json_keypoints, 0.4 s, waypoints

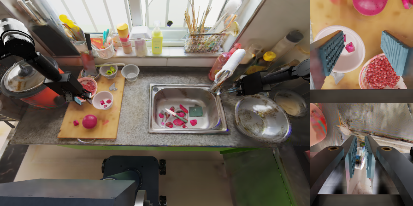R 579 -656 280, 33 10 -94, -94 -10 -34, 10. L 469 160 333, 0 0 -100, -10 99 0, 48. Base. Camera 186 -214 920, 43 1 -90, 2 -100 -1
{"right": {"points": [539.9, -668.2, 392.5, 593.6, -654.8, 285.0, 565.2, -657.8, 274.7]}, "left": {"points": [468.5, 159.8, 453.0, 465.0, 193.8, 333.0, 472.1, 126.2, 332.9]}, "base": [0.0, 0.0, 0.000]}

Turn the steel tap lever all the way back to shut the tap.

{"right": {"points": [551.0, -668.7, 392.8, 605.3, -652.1, 285.8, 575.7, -661.7, 274.4]}, "left": {"points": [468.6, 159.8, 453.0, 465.0, 195.2, 333.1, 472.3, 124.9, 333.0]}, "base": [0.0, 0.0, 0.001]}
